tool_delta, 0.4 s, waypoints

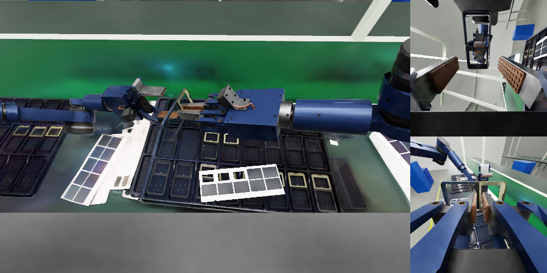R -39 304 259, -88 35 34, 36 0 93, 9. L -81 320 293, 88 -33 -34, 31 94 -11, 63. Base. Head 0 57. Camera 559, -1 84 55, 100 1 0

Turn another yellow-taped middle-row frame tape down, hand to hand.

R499497499501501499497 L500500502501500500502 E500499
